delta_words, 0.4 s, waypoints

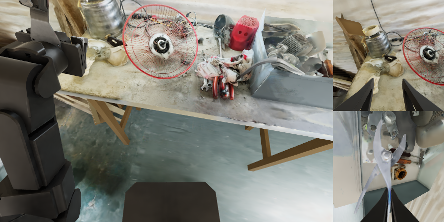R 583 243 275, 7 89 44, 6 -45 89, 4. L -214 215 314, 3 27 96, 97 22 -9, 44. Base. Camera 432, 0 87 50, 100 0 0

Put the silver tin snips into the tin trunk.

R right 34 down 25 away 41 tipnear 8 ccw 6 tipleft 3 close 4 L right 0 tipaway 0 open 1 B500500500
